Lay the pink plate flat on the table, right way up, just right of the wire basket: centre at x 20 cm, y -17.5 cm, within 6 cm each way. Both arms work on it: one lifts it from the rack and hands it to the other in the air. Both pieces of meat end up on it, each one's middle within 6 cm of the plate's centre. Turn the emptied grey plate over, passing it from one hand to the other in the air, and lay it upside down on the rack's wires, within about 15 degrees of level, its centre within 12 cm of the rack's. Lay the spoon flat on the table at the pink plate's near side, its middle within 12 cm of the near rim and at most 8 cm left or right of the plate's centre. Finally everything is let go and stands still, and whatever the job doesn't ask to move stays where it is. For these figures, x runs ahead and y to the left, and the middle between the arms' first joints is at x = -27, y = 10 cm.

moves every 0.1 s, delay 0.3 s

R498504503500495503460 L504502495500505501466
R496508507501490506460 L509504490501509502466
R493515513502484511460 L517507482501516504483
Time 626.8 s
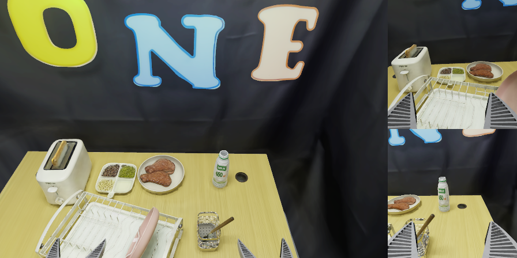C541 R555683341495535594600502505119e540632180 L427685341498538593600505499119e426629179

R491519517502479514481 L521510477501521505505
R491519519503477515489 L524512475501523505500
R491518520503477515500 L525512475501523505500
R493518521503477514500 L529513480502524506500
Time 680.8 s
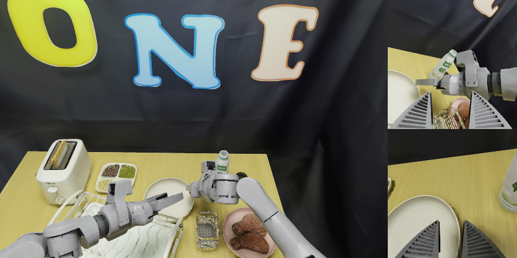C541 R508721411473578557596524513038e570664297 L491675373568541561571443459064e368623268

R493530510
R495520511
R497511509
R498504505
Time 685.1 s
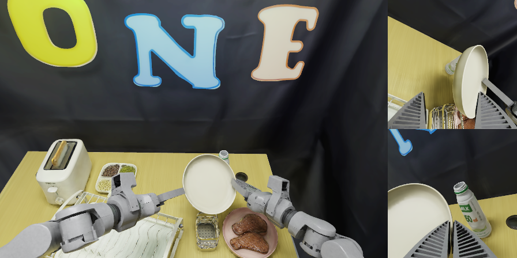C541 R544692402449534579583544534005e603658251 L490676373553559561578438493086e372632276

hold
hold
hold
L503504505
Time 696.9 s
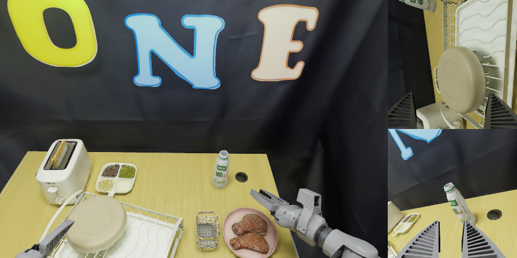C541 R562689387449533580583544534039e607650235 L415690342522556580483583446119e376596205

L501502498
L501502498
L500501499
hold
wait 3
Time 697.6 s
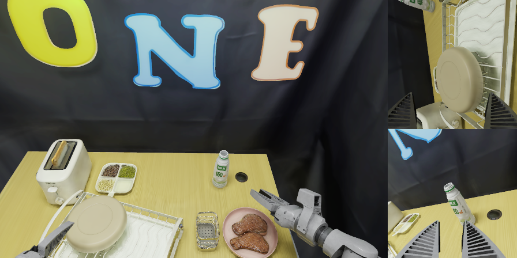C541 R562689387449533580583544534039e607650235 L415691341522557579483582446119e376596204

hold
hold
hold
hold
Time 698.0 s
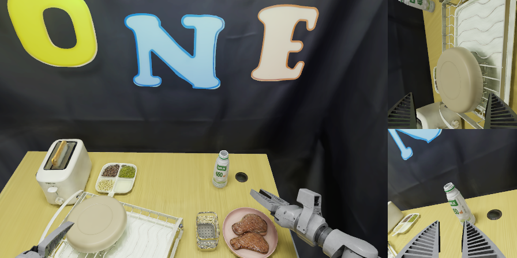C541 R562689387449533580583544534039e607650235 L415691341522557579483582446119e376595204

hold
hold
hold
hold
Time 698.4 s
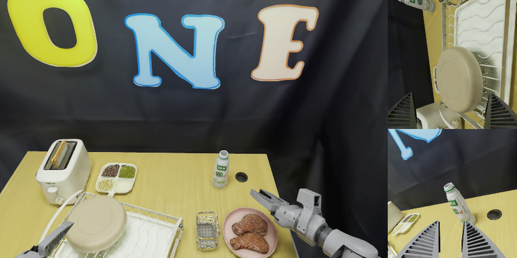C541 R562689387449533580583544534039e607650235 L415691341522557579483582446119e376595204

hold
hold
hold
hold
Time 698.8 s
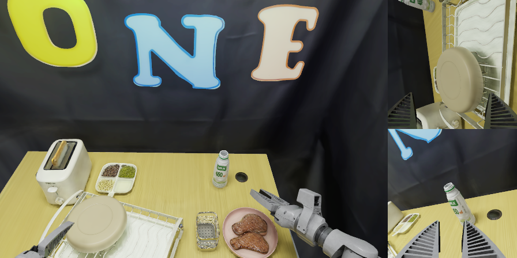C541 R562689387449533580583544534039e607650235 L415691341522557579483582446119e376595204

done
